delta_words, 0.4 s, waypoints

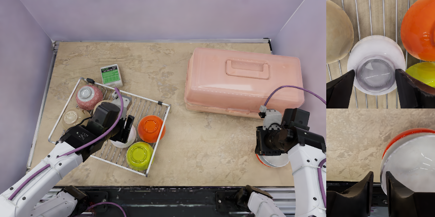R 356 752 104, -1 98 19, 100 1 2, 19. L -173 732 183, 19 85 49, 94 0 -35, 62. Camera 847, -1 94 34, 100 1 0

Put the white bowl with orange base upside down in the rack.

R right 2 up 1 away 2 tipaway 0 close 19 L right 1 ccw 1 open 13
